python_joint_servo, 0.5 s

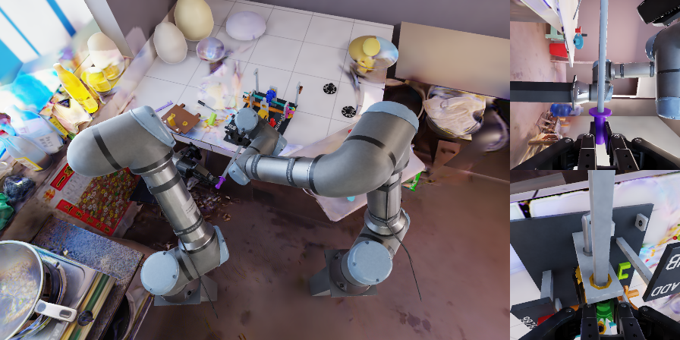R joints -39 -114 -108 -27 60 -102, 610 13 115, 58 -8 -81, 47 85 25, 20. L joints -63 -124 -111 -127 57 90, 338 167 112, -50 -87 3, 1 2 100, 14. Camera -122 18 1068, 47 0 -89, -4 -100 -2
right.servo_j([-0.686, -1.987, -1.891, -0.477, 1.051, -1.780])
right.gripper.move(0.020)
left.servo_j([-1.100, -2.166, -1.935, -2.209, 0.994, 1.579])
left.gripper.move(0.014)

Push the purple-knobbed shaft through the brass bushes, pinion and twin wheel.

right.servo_j([-0.692, -1.981, -1.900, -0.469, 1.054, -1.786])
right.gripper.move(0.000)
left.gripper.move(0.000)
